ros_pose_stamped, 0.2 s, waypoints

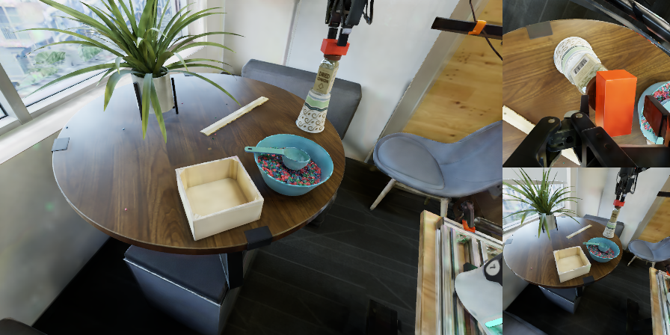R 570 -161 245, -13 17 -98, -62 75 21, 56. Camera 424 514 401, 32 -66 -67, -85 -52 10
pose: {position: {x: 0.5701, y: -0.1613, z: 0.2448}, orientation: {x: 0.335, y: -0.936, z: -0.101, w: 0.033}}
gripper: {position: 0.0564}

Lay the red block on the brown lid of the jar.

pose: {position: {x: 0.5686, y: -0.1604, z: 0.2549}, orientation: {x: 0.335, y: -0.936, z: -0.101, w: 0.037}}
gripper: {position: 0.0561}
